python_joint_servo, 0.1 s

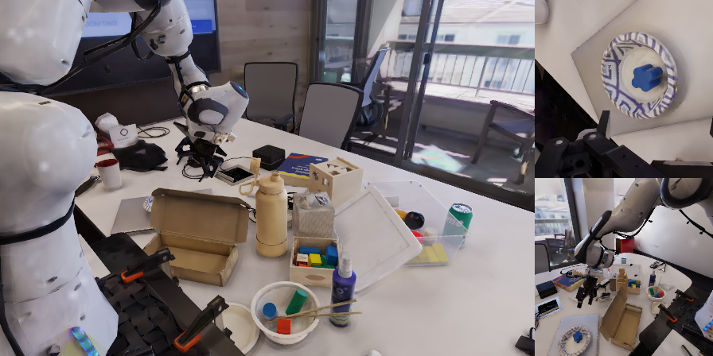R joints 30 42 0 -105 53 134 140, 482 406 177, -27 51 -82, 39 -72 -58, 88. Camera -17 -467 638, 63 63 -45, 70 -71 -2
arm.servo_j([0.531, 0.726, 0.000, -1.841, 0.917, 2.340, 2.438])
arm.gripper.move(0.088)

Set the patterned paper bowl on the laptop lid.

arm.servo_j([0.530, 0.708, -0.001, -1.860, 0.922, 2.336, 2.442])
